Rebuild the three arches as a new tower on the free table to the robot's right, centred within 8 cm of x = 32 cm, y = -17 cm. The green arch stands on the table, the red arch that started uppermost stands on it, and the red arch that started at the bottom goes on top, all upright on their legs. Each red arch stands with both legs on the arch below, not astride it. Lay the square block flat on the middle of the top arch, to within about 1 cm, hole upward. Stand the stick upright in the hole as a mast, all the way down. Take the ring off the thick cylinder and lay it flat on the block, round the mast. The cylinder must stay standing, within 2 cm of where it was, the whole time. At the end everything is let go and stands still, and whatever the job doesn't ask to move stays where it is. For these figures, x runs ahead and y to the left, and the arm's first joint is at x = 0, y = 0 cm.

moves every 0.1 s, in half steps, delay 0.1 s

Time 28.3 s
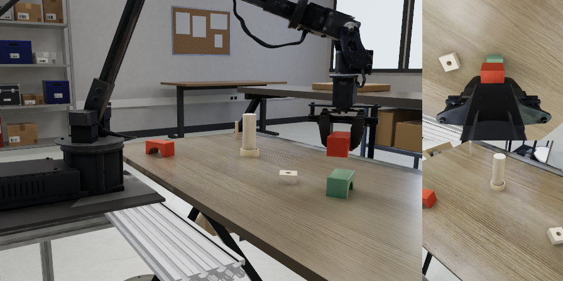C511 R550528394501600498412502548029

R501516495501502502490
R499516494
R503514494
R502512496
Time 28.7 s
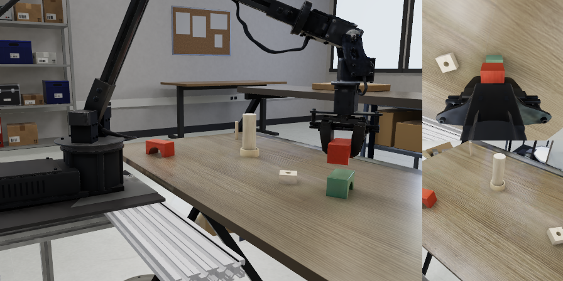C511 R551531394500600498412501548029

R501514497500504500490
R500514496
R501508497
hold
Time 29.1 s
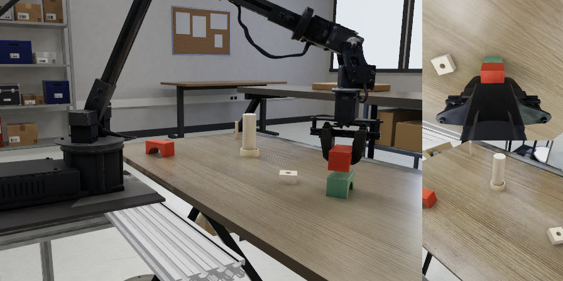C511 R551533393500600498412501548029

hold
R502498496
R502498496
R500504496
R500510496500504500490
R500512496
